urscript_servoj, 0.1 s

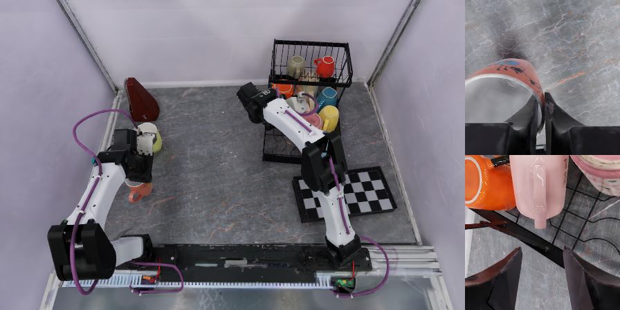R joints 32 127 115 -65 48 109, 472 -131 141, 53 -55 -65, -85 -27 -46, 47. L joints 2 70 50 -47 4 10, 246 310 105, 39 -6 -92, -14 -99 0, 7. Camera -154 -20 965, 49 5 -87, 1 -100 -5
servoj([0.5608, 2.2149, 2.0142, -1.1387, 0.8434, 1.9102]) # right
rq_move(119) # right
servoj([0.0407, 1.2239, 0.8740, -0.8199, 0.0665, 0.1759]) # left
rq_move(235) # left

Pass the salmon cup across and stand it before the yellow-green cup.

servoj([0.5624, 2.2151, 2.0175, -1.1427, 0.8392, 1.9123]) # right
rq_move(121) # right
servoj([0.0504, 1.2200, 0.8738, -0.8255, 0.0707, 0.1616]) # left
rq_move(255) # left
